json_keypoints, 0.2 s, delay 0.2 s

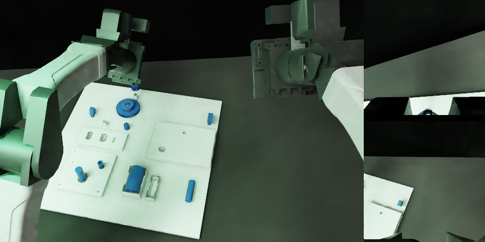R 330 -248 215, 72 1 -69, 0 -100 -2, 70. L 537 32 68, 63 -26 -73, -38 -92 0, 12. Camera -121 -8 717, 62 -8 -78, -13 -99 0
{"right": {"points": [243.6, -249.9, 298.0, 330.2, -203.6, 215.8, 330.1, -293.4, 214.1]}, "left": {"points": [461.8, 63.6, 156.2, 531.1, 17.3, 68.3, 543.5, 47.3, 68.3]}}

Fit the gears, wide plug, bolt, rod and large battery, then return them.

{"right": {"points": [243.4, -249.8, 297.9, 330.1, -203.7, 215.8, 330.0, -293.0, 214.0]}, "left": {"points": [426.1, 41.5, 193.9, 494.6, -4.2, 106.1, 503.6, 13.7, 106.1]}}
